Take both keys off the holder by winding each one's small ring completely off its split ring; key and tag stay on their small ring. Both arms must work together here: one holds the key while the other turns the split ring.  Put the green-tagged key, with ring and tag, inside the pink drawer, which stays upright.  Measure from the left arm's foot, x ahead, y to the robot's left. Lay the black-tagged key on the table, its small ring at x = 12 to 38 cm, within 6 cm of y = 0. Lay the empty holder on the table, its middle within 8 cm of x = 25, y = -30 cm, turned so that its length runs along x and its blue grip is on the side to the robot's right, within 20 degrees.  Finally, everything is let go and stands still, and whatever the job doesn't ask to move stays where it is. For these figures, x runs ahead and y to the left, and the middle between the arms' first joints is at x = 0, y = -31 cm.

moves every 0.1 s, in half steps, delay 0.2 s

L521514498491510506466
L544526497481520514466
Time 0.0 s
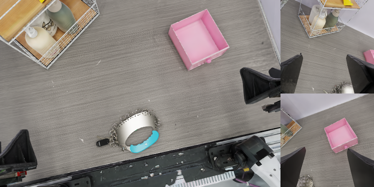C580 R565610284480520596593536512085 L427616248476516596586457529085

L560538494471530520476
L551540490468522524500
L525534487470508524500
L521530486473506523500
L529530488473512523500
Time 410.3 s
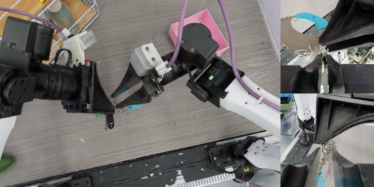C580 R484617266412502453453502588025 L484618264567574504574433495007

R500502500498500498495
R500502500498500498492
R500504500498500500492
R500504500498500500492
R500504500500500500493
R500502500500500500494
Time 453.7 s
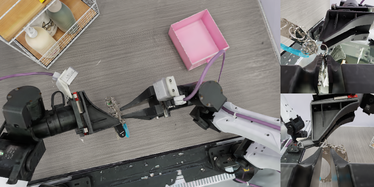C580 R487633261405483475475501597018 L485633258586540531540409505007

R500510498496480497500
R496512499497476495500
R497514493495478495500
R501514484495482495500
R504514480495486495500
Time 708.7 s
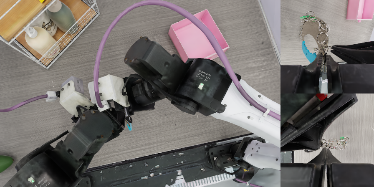C580 R487634266429568481475501597002 L487637263522574564574445538005

R496464569526518512499 L466560438469508522496
R496464569526518512499 L466560438469508522496
R496464569526518512499 L466560438469508522496
R496464569527518510499 L466560438469508522496
R496464569526518512499 L466560438469508522496
R496464569526518512499 L466560438469508522496
R496464569526518512499 L466560438469508522496
R496464569526518512499 L466560438469508522496
R497468563525518509499 L471548443472508517496
R496472558523516509499 L476538448477508513496
R497476554521514506499 L483526454479508510496
R496480550519514506499 L489516457484508507496
R497484544517512506499 L494506462487508501496
R497488542516512503499 L501496467492508498496
R498492538514510503499 L506484473495508493496
R497496532512510501499 L511474478500510490496
R498500530510508500499 L516466481503510486496
R500502529509508498499 L518462483503510484496
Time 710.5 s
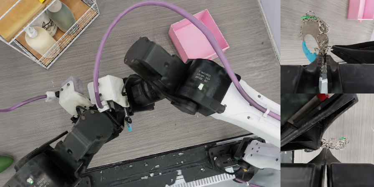C580 R487634266429567481475501597002 L486636263522574563575446538005

R501504527509508498499 L521458486505510485496
R501504527509508498499 L521458486505510485496
R501506527509508498499 L522454490508510481496
R501510525507508495499 L526450493510510480496
R501512523507508495499 L529444496513510478496
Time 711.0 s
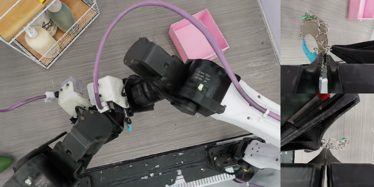C580 R487634265429567480474501597002 L486636262522575563575446538005

R502512521505508495499 L531440498513510476496
R502514521505506495499 L533438499515510477496
R502514521505508495499 L533438499515510477496
R502514521505508495499 L531440498515508477496
R502514521505508495499 L531440498515508477496
R502514521505508495499 L531440498515508477496
R502514521505508495499 L531440498515508477496
R502514521505508495499 L531440498515508477496
R502514521505508495499 L531440498515508477496
R502514521505508495499 L531440498515508477496
R501512523505508495499 L531442498514508474496
R501512523505508495499 L531442498514510472496
R501512523507508495499 L531442496514510470496
R501512525507508495499 L531444496515510468496
R502512527507508495499 L529446496515510466496
R502512527507510495499 L531448496516510464496
R504512529509510494499 L531450498516510464496
R504512531509512494499 L531452498513508466496
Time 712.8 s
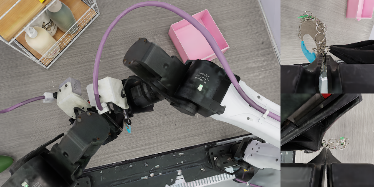C580 R486634265428566478473502596002 L486635262524574563574444538005

R505514534509512494499 L533452499513510468496
R505514534509512494499 L533452499512510470496
R505514534509512494499 L533452499512508472496
R505514534509512494499 L533452499512508472496
R505514534509512494499 L533452499512508472496
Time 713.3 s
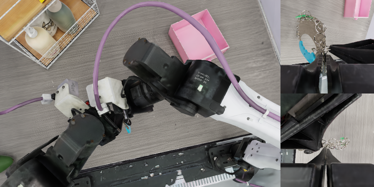C580 R486633264428566478472502596002 L486635261526573564572441537005

R505514534509512494499 L533452499512508472496
R505514534509512494499 L533452499512508472496
R505514534509512494499 L533452499512508472496
R505508536511512494499 L526460493509508475496
R506504540513514497499 L521470488506508479496
R505500544515514497499 L516478483502508482496
R504494548515516499499 L511486478499508485496
R504490550516516499499 L505494475496508489496
R505486554518518502499 L500502469491508492496
R504482558520518502499 L493510464489508496496
R504478560522520505499 L490518459486508499496
R505474562522520505499 L487522454484508501496
R505472564523520505499 L484528452483506503496
R504470566523520507499 L482530451481506504496
R504470566523522505499 L484530452481506502496
R506468569525522507499 L482534449478506506496
